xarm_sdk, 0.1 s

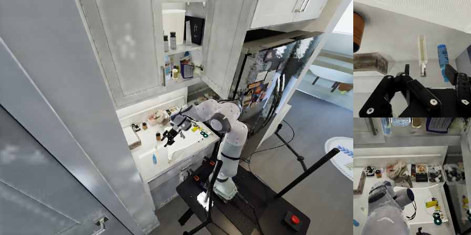R 488 178 117, 18 73 -66, -97 25 0, 69. Camera -170 600 1099, 56 -49 -66, -66 -75 0
arm.set_servo_cartesian([488.3, 178.1, 116.6, 179.8, 49.0, -104.4])
arm.set_gripper_position(665)

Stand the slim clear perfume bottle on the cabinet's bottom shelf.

arm.set_servo_cartesian([493.2, 196.7, 97.7, 179.9, 49.0, -103.4])
arm.set_gripper_position(447)
